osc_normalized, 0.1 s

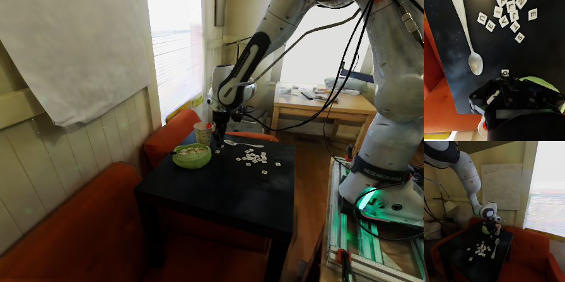R 554 -110 43, 2 0 -100, -16 99 0, 17. Camera 181 659 518, 42 -78 -47, -88 -48 0

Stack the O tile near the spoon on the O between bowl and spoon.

[0.013, 0.012, -0.018, 0.000, -0.001, 0.005, 0.99]
